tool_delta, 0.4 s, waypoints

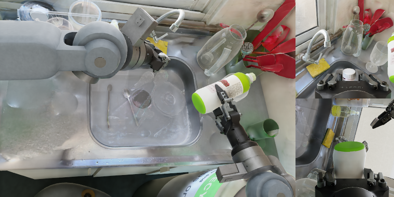R 364 627 269, -19 32 93, -27 -93 27, 66. L 203 598 355, 63 67 40, 65 -16 -75, 30. Camera 988, 23 91 34, 97 -25 0

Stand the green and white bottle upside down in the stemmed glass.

R495529517499498551484 L425488538501490507487
